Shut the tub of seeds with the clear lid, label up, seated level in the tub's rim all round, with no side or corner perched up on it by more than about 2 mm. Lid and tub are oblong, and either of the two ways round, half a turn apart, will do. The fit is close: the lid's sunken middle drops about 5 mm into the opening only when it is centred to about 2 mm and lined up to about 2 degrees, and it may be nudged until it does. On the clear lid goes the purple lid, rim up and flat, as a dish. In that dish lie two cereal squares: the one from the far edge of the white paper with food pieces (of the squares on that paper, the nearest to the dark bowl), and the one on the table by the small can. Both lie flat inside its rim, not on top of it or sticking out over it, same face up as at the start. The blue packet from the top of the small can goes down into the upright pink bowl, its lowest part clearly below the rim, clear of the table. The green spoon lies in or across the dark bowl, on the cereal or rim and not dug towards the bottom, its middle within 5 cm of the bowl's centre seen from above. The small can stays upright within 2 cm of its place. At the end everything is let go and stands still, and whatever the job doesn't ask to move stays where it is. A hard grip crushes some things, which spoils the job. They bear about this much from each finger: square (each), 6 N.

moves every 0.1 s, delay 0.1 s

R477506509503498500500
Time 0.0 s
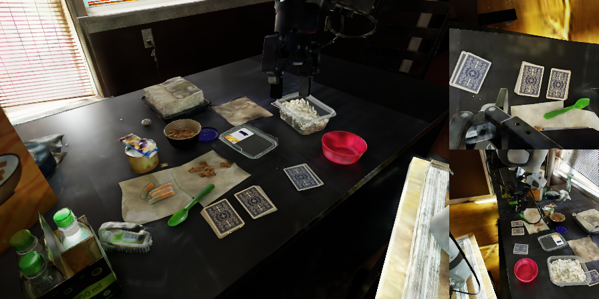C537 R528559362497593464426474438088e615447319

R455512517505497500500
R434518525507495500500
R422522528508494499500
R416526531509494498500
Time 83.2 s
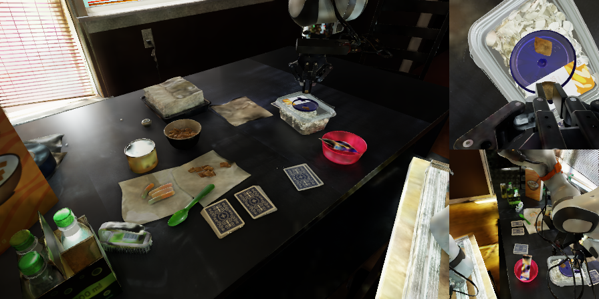C537 R564594450500600500402501518015e589460357

R501498497
R501498497
R501498498
R500498498
R500498498
R500498499
R500506499
R500512499
R500517499
R500520499
R499521500
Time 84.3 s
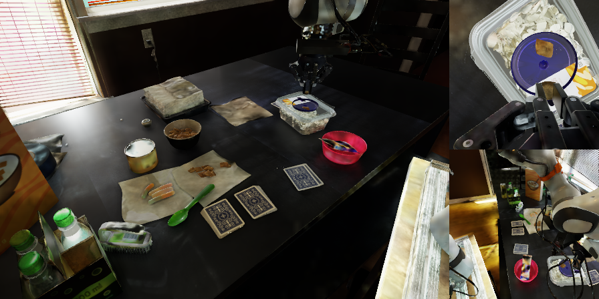C537 R565596449501600498402502518015e589460358

R499520501
R498519503
R497517503
R497517503502501502500
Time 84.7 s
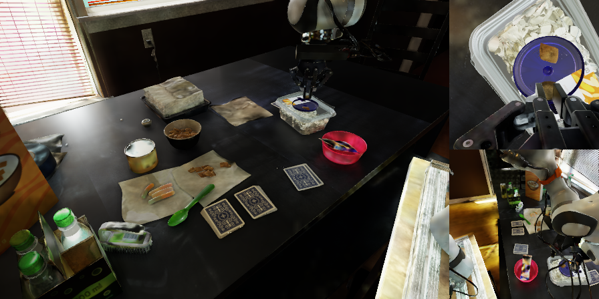C537 R565599448502600498402503518015e588461359

R497517503502501502500
R497515503502501502500
R497512503502500502500
R497510503502500503515
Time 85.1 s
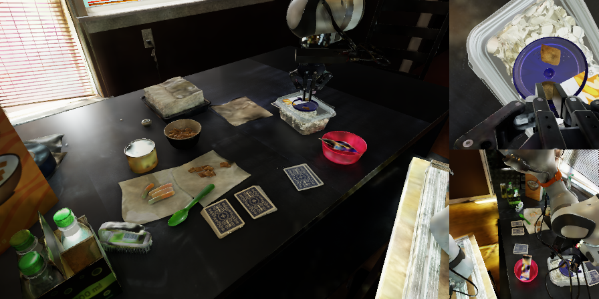C537 R565601448502600498402503518015e587462360

R496508503502500503515
R497508503502500503512
R497508503
R498508502
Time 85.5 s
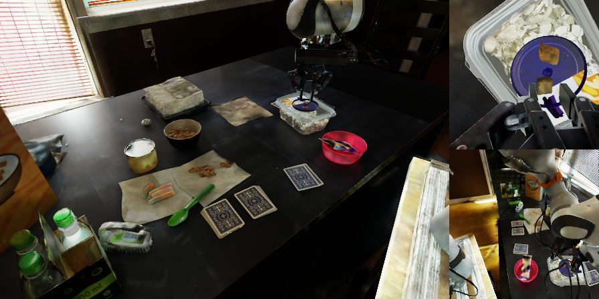C537 R564602449501600499402501518030e587462360

R499506500
R500503500
hold
hold
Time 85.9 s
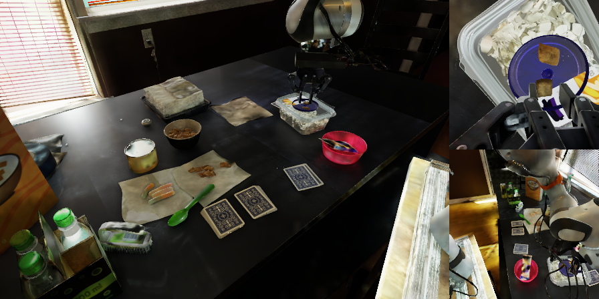C537 R564604449500600500402500518030e586463361

hold
hold
hold
hold
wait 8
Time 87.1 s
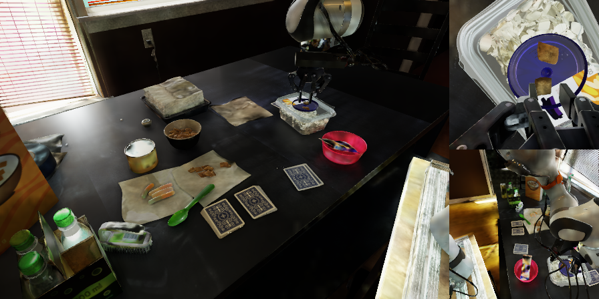C537 R564603450500600500402499518030e587462360

hold
R501501498
R499482496
R497463495
R483461480500487499500
R471465465500473498500
R459479449500461498500
R452492439500455498500
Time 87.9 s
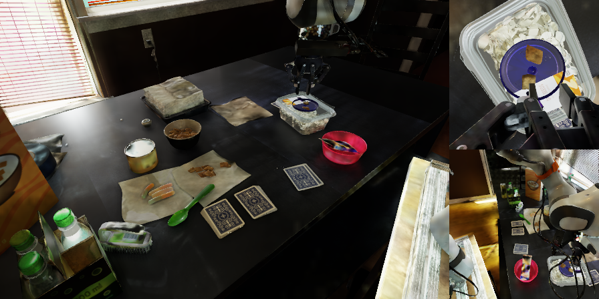C537 R557593444498600500400498499030e590458354

R451498436500453498500
R451500439501452498500
R452500442502451499500
R452499445503451499500
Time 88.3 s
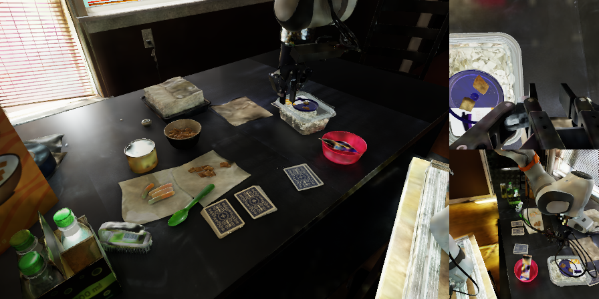C537 R540593425499600498412498453030e590455347

R452499446503451500500
R451499446503451500500
R450499447503451500500
R450499447503451500500
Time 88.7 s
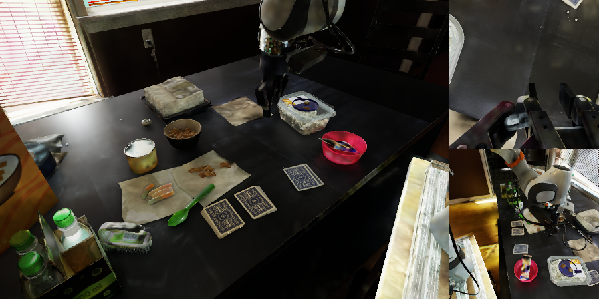C537 R524592407499600498445498417030e589453342

R449500448503451500500
R449500448503452500500
R448500449503452500500
R447501450503452500500
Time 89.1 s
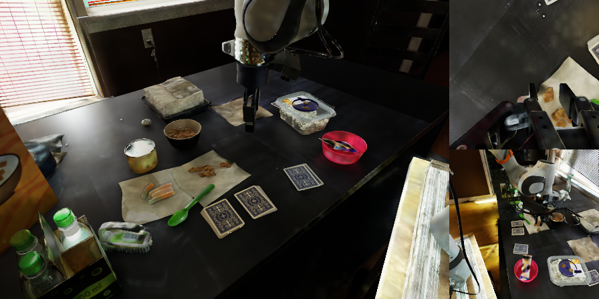C537 R509592389500600498491498400030e586453338

R444501451502451500500
R442503452502451500500
R440505452502451499500
R440506453502452498500
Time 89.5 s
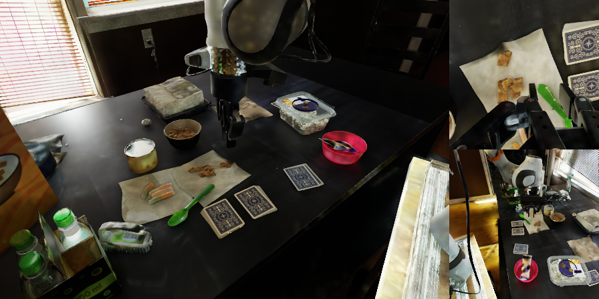C537 R494591372498600499539500408030e582454336

R444507457501456498500
R448507461501460498500
R457508472501468498500
R464508479501475498500
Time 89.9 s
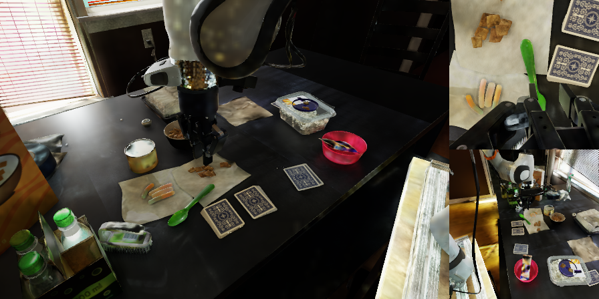C537 R481591358498600499573500432030e576457335

R474507490501484498500
R482507498501491498500
R488506503501496498500
R491506504502498499500
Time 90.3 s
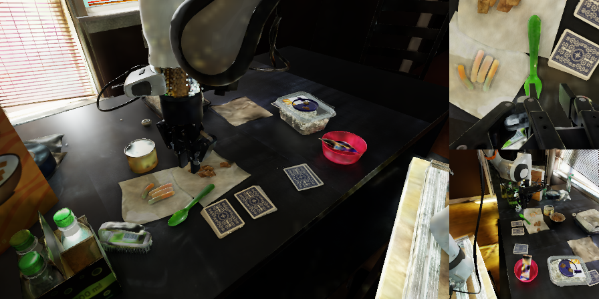C537 R477591354499600498581500442030e573458336

R492505504
R492505504
R493505503
R495504501
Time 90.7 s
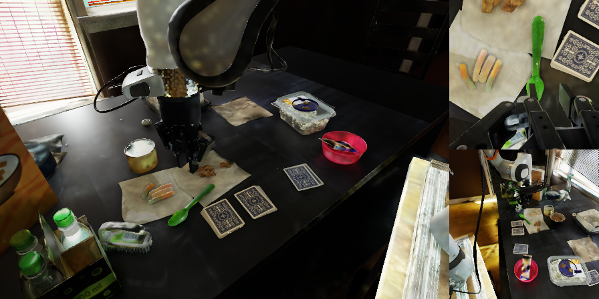C537 R475592355499600500582500443030e572459336

R497503501
hold
hold
R501498500
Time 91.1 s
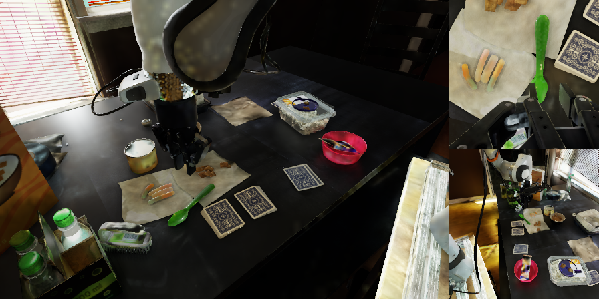C537 R474593355500600500582500443030e570460337

R502498500
R502498500
R502498500
R502498500
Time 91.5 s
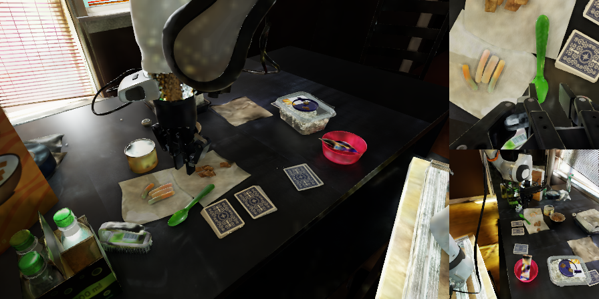C537 R474593355500600500582500443030e569461337

R502498499
R502498499
R502498499
R501513498
R500528496
R500542494
R497552493
R495544494
R494541496
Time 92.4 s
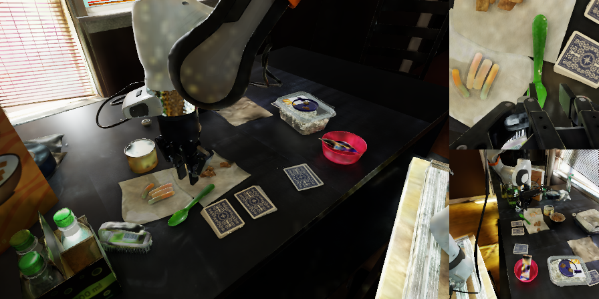C537 R475603354502600501582499443030e566463338

R493536498
R492531499
R492529499
R492526500
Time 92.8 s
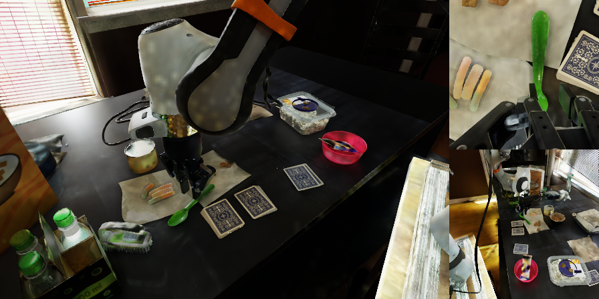C537 R476611353502600500582499443030e562467339

R491523500
R491520501
R491517501
R491516501
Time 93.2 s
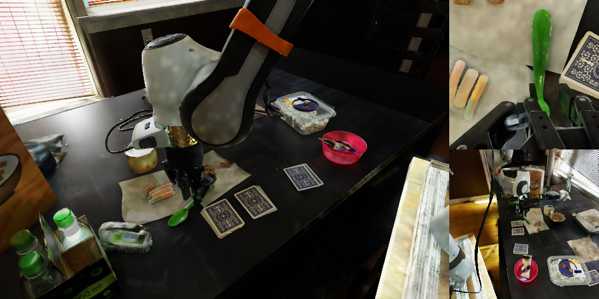C537 R476615353502600500582499443030e559470340

R491516500
R491517500
R491517500
R492514500
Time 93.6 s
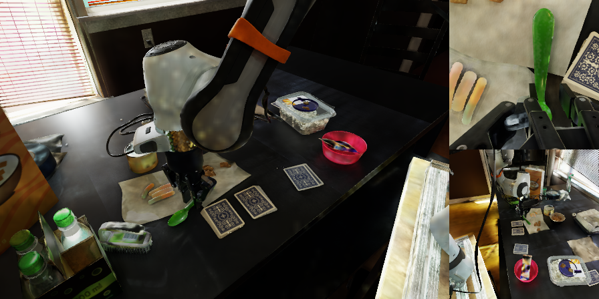C537 R476618353502600500582499443030e558471340

R492511501
R492509501
R492508501
R492507501
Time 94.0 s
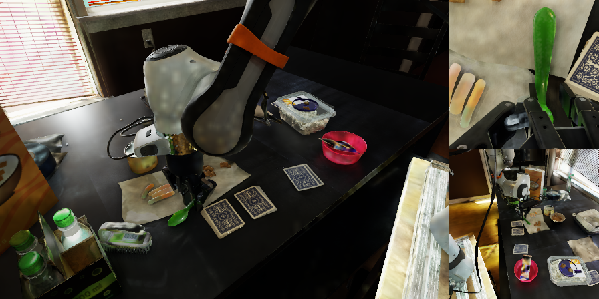C537 R475619353501600500582499443030e557472341

R493507500
R495506500
R497503500
hold
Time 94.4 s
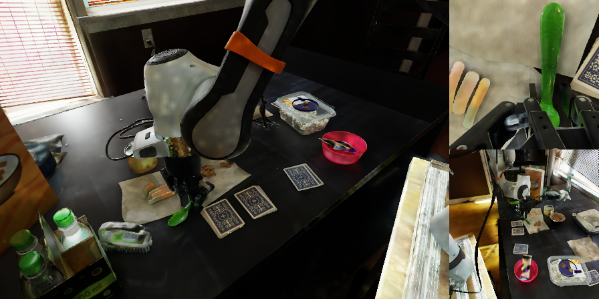C537 R474621353500600500582500443030e556473341

hold
R501498500
R502498500
R502498500
R502498500
R502498500
R502498500
R502498500
R502498500
R502498500500499499471
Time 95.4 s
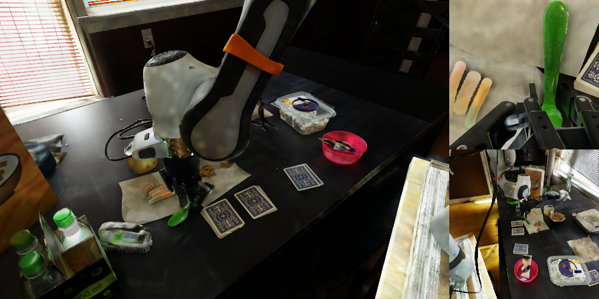C537 R473621353500600500582500443030e556474341

R502498500500499499471
R502499500500499499474
R502499500500499499484
R502499500500500499484
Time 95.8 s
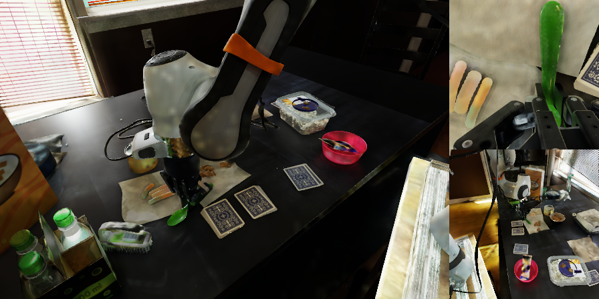C537 R473621353500600500582501443016e556473341

R502499500499500499484
R502499499
hold
hold
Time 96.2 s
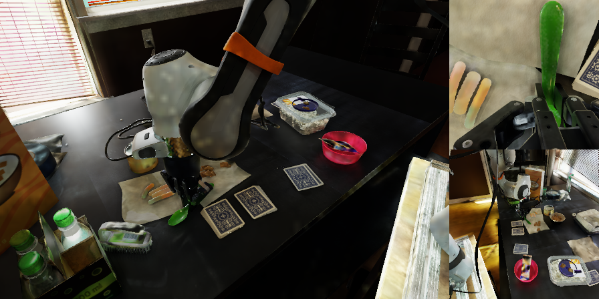C537 R474620353500600500582500443016e556473341

hold
R500482499
R500463499
R499446500
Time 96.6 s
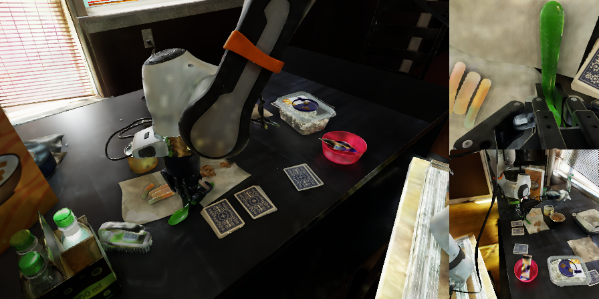C537 R474618353501600501582500443016e558471341

R500435500
R500435510
R500440519499499501490
R497458538498497501490
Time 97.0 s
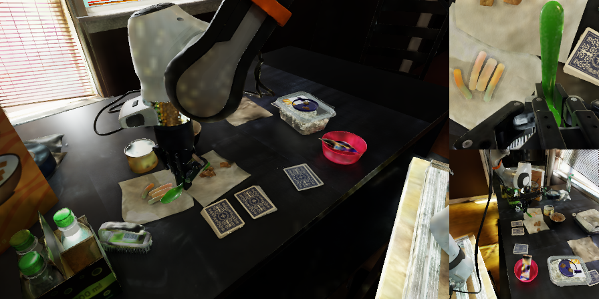C537 R472599356501600502582500443016e565465339

R492473553498496501490
R486489565497496501490
R481499571497496500490
R477506572497495500490
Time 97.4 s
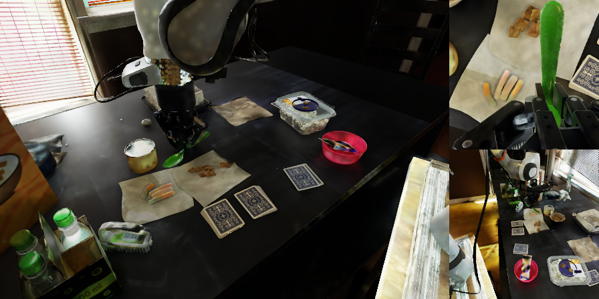C537 R473590374501600503584501446016e569463342

R473510572497495500490
R471511572497495501490
R470511572497495501490
R472511567497496501490
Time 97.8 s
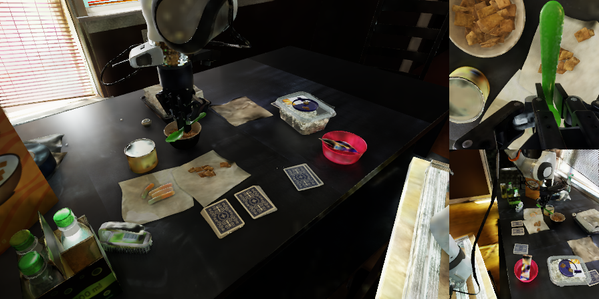C537 R469589398501600502587500450016e565470351

R473511561497496501490
R475511549497497501490
R477511539497497501490
R481511524498498501490
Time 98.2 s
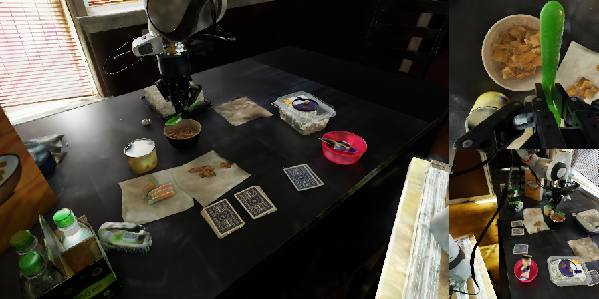C537 R466589411501600502588500452016e562476357

R485511513
R488510506
R490509504
R491508503
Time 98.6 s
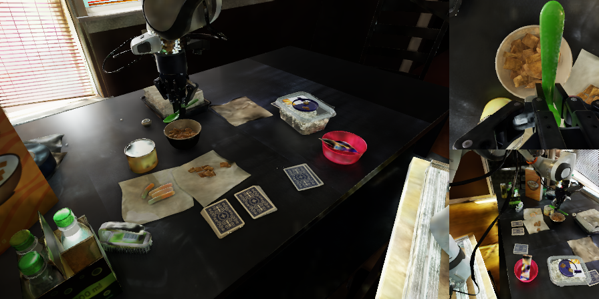C537 R464590414501600501588500453016e560479359

R492508502
R493508501
R494507500
R496504500
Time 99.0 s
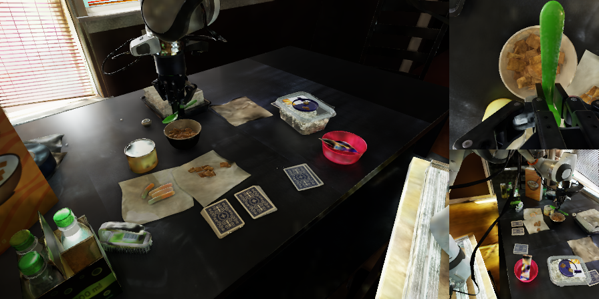C537 R463592414501600501589499454016e559481360

R498501499
hold
R501497499
R502498499
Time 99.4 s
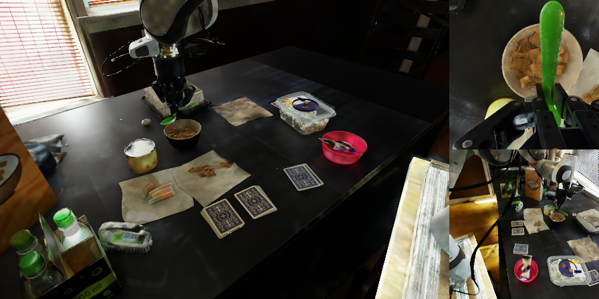C537 R462593414500600500589500454016e559482360

R502498499
R503498499
R503498500
R503498500
R502498500
R502498500
R502509500
R503517501
R503524501500499500490
R501522502
R498523502
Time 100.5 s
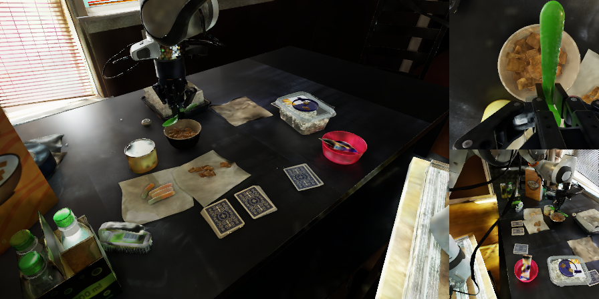C537 R463595414502600499589498454016e558483360

R496521503
R496520503
R496519503
R496518504
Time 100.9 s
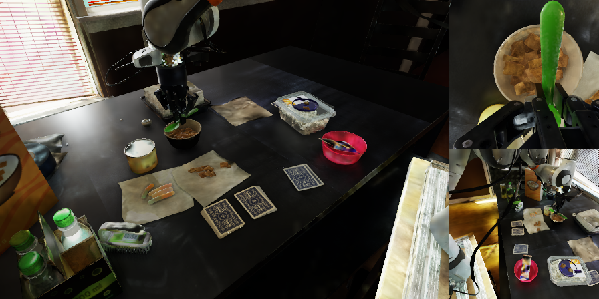C537 R463599414502600499589498454016e557484361

R496517504
R496517503
R495516503
R495514503
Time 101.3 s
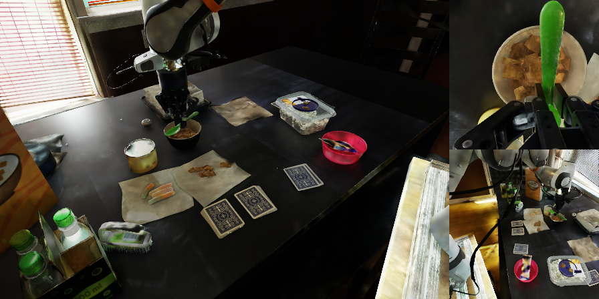C537 R463602414502600498589498454016e557486362

R495511503
R495509504502499502519
R495508504502499502519
R497507503502499501519
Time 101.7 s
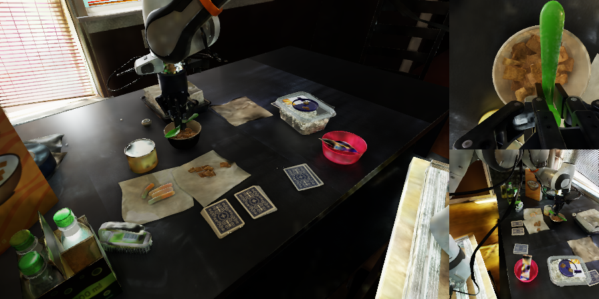C537 R463603414501600499589499454025e556486362

R499506502501500500510
R500503502
hold
R500499502
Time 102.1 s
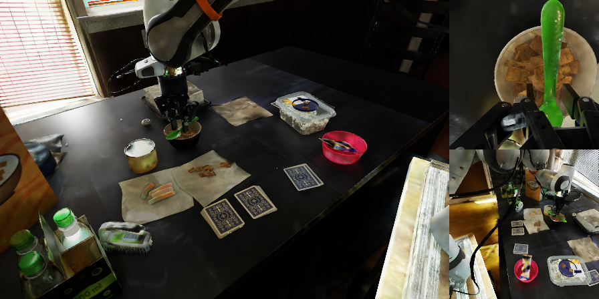C537 R462605414500600499589499454035e556487362

R500498502
hold
hold
hold
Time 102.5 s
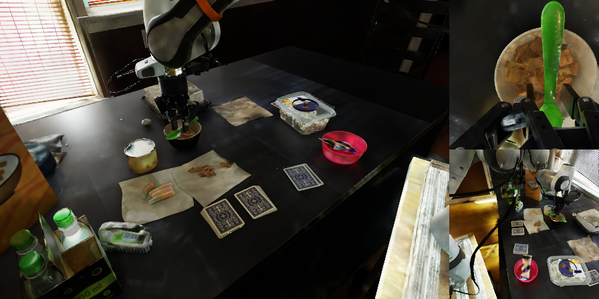C537 R462605415500600500589499455035e556487362

hold
hold
hold
hold
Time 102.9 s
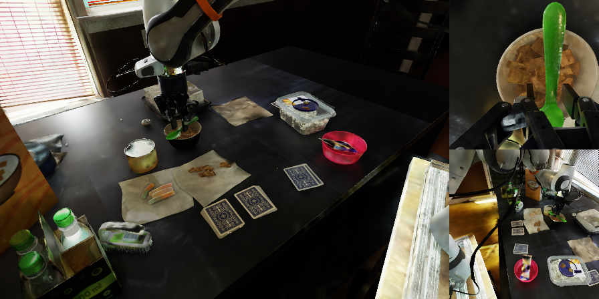C537 R462605415500600500589500455035e556487362

hold
R501488499
R501475499
R503464497
R506456495
R515450487
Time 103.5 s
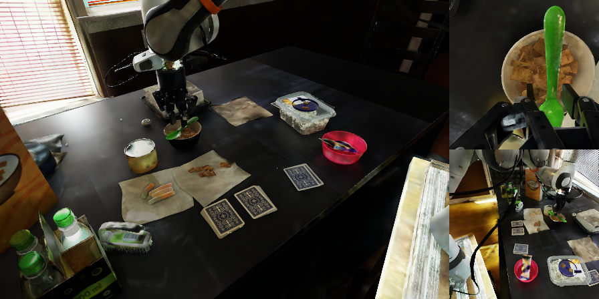C537 R462598416500600501589500454035e558484361

R524447481
R535446472
R544445466
R550444462
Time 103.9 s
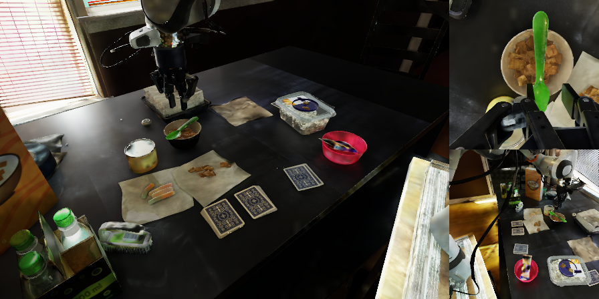C537 R466583414501600503589501455035e563475356

R554444460497500501500
R544460467496500501500
R533477474496500501500
R522493481496500501500
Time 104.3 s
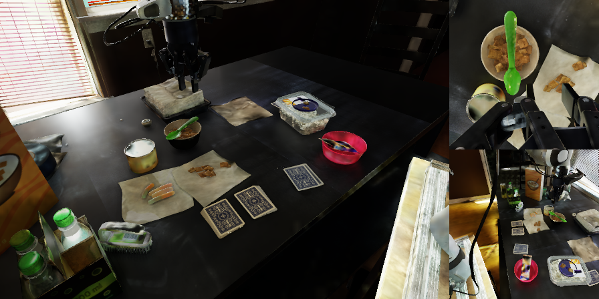C537 R476568407501600503589501454035e572464350

R513502485496499501500
R508505488496499501500
R505503490496499502500
R503500493497499502500
